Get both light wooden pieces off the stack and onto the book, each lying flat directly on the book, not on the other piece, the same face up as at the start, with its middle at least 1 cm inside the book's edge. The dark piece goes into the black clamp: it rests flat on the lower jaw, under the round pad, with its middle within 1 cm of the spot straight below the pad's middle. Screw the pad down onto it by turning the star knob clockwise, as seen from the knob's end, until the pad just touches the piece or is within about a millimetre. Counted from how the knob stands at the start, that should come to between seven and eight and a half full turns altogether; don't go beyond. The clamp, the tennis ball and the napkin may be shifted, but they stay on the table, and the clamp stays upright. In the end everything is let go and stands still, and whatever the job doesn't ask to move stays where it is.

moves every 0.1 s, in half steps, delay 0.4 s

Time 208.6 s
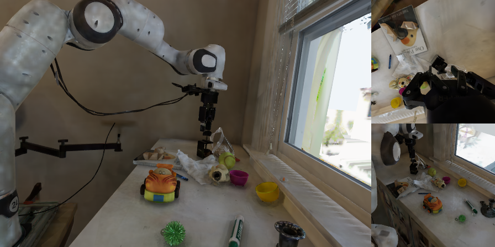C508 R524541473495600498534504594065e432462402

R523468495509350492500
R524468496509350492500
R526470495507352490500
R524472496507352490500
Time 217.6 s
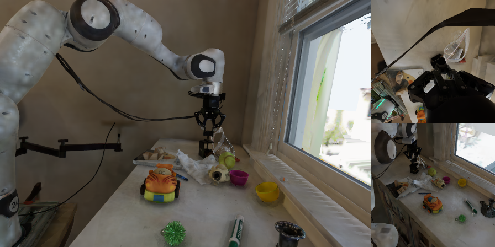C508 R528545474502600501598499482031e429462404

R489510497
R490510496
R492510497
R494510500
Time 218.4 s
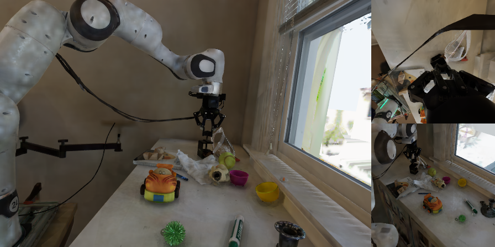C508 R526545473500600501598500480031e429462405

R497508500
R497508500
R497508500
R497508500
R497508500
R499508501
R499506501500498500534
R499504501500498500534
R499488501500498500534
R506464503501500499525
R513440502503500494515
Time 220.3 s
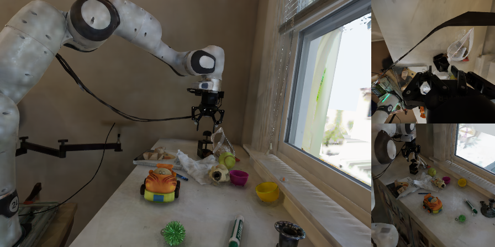C508 R524542474497600499599503488065e429462405

R521466493504352493500
R521466493504352490500
R521466493504350490500
R521466493504350490500
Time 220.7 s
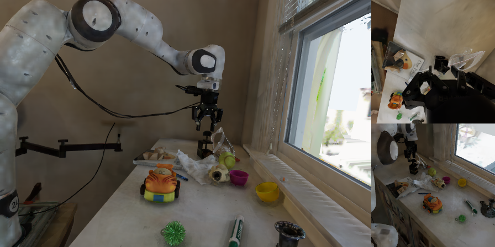C508 R524541474495600499588504547065e430462403

R523466495504350490500
R524466494506350489500
R526466495506352489500
R527468494506352489500
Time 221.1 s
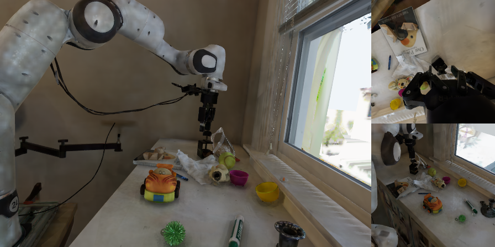C508 R523541474494600499534503594065e432462401

R527468494506352489500
R528468495506350489500
R528470495506350489500
R528472495506350489500
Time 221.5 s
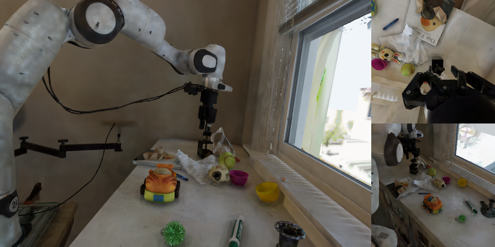C508 R523541474494600499462499593065e433462400

R528474495506352489500
R528476495506352489500
R527478494504352490500
R527478494504350490500
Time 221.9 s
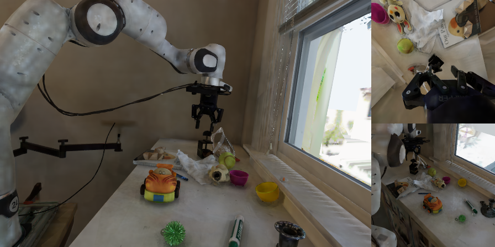C508 R523540474494600499410496543065e434462398

R527478494504350490500
R527478494504352490500
R527478494504352490500
R528486495503378489500
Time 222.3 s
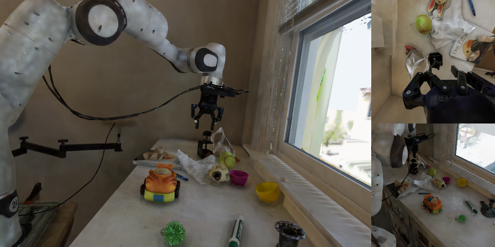C508 R523540474495600499404495472065e436462396

R528494495503404489500
R528504495502436490500
R526508495502458490500
R527508496503472489500
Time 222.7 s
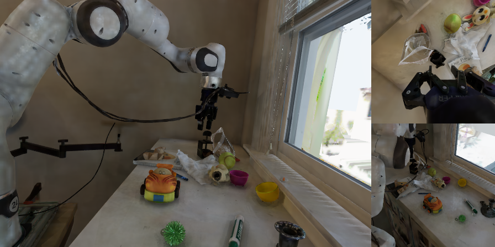C508 R523540474496600499447497415065e437462394

R527506496503478489500
R530502497505484487500
R531500498505490487500
R531500498505492487500
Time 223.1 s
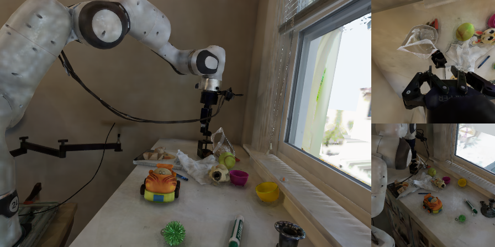C508 R523543474495600498476497403065e438463394

R530498499503492486500
R530492499503494486500
R530486499503494486500
R530482499505494487500
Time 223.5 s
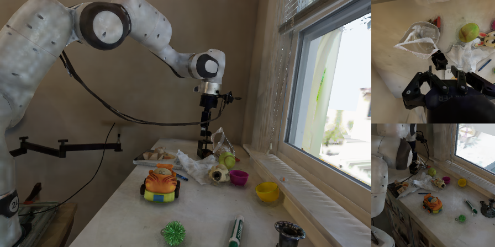C508 R523546473494600498481497402065e439463394

R530482499505494487500
R530482499505494487500
R524482496503496489500
R514486495502496493500
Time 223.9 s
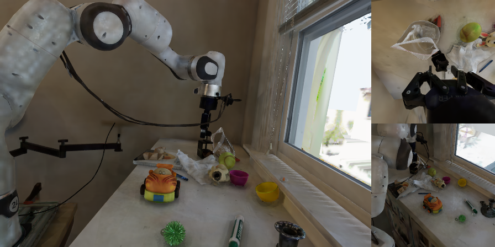C508 R522548473494600498481497402065e439464394

R506488494
R499492496
R497498497
R496500498
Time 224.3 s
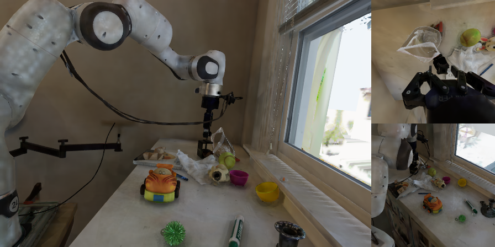C508 R526546474499600500483500402065e439463393

hold
hold
hold
hold
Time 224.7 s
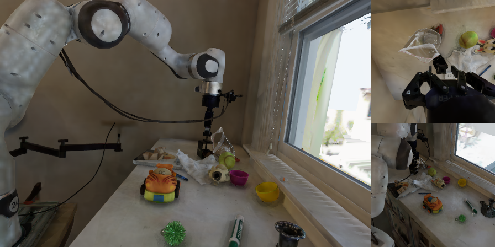C508 R527545473500600500484500401065e439463393

hold
R501500499500508500490
R501500499500516500490
R500500500500516500471
R500500500500514500478
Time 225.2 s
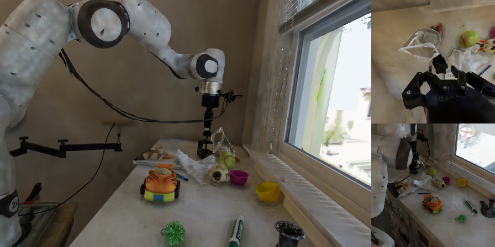C508 R526545473500600500484500401065e438462393

R499500501500510500482
R499500501500508500492
R499500501500506500500
R499500501500506500500
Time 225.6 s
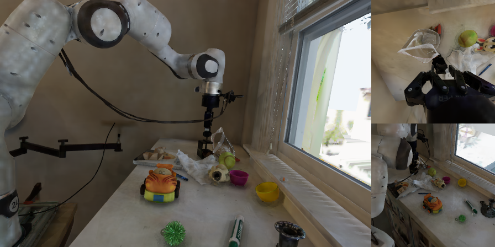C508 R526545473500600500481500402046e438462393

hold
hold
hold
hold
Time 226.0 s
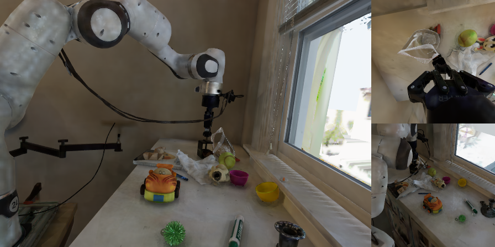C508 R526545473500600500479500402032e438462393

hold
hold
hold
hold
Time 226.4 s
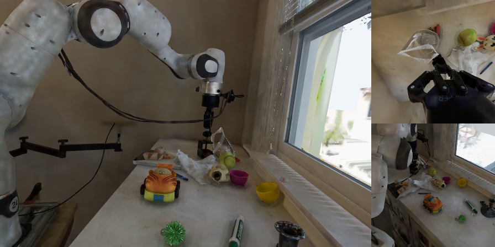C508 R526545473500600500477500403032e438462393

hold
R499502501500512500468
R499504501500524500468
R499506501500538500469
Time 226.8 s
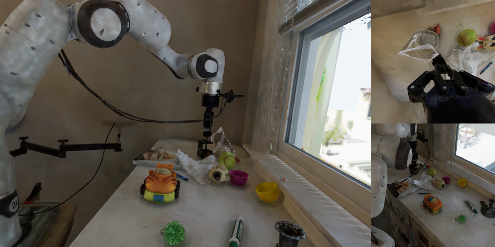C508 R526545473500600500477500403032e438462393

R499508501500546500490
R499508501500580500490
R499508501500610500490
R499508501500632500490
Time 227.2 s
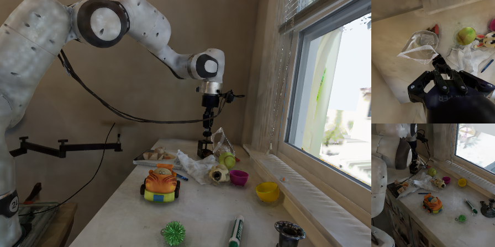C508 R526545473500600500471500404031e438462393

R499508501500642500490
R499508501500646500490
R499508501500648500490
R497508503500650500490
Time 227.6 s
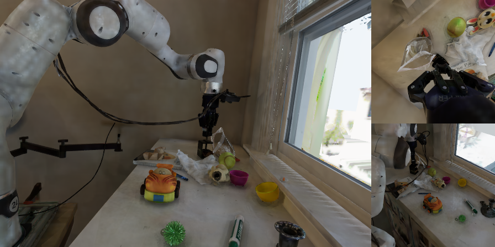C508 R527545473500600500434500425031e437462394

R497508503500650500490
R496508504500650500490
R496510504500648500490
R496510504499648501490
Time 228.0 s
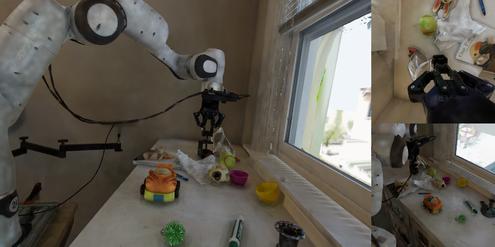C508 R527545473500600500400500490031e435461396

R496510507499648501490
R496510507499648501490
R494510506499648501490
R493510507499648501490
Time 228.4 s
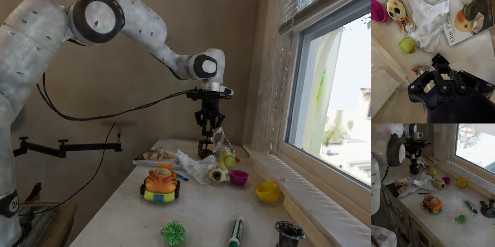C508 R527545472500600500422500563031e434461398

R491510508499648501490
R491510508499648501490
R490510510499648501490
R490510510499648501490
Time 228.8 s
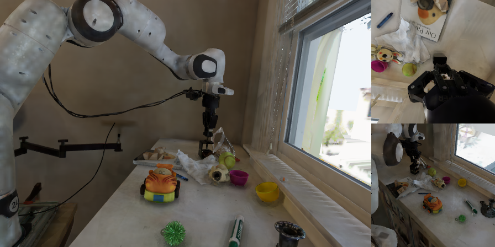C508 R527545472500600500488500599031e432461399

R488510508500648503490
R487510510498648504490
R487510510498648504490
R486510511498622504490
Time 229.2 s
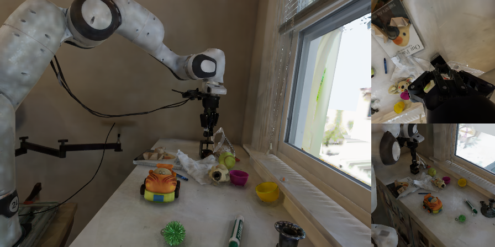C508 R528545472501600501561499579031e431461401

R486510511498598504490
R486510511496560504490
R487510512496532504490
R487510512496512504490
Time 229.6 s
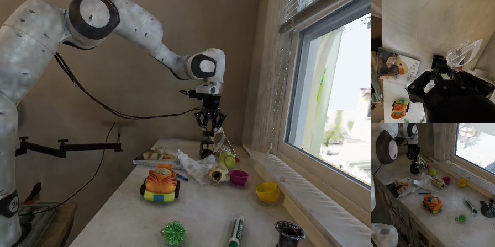C508 R528545472501600502599498514031e429461403

R486510514497502506490
R487510512
R486510514
R487510512
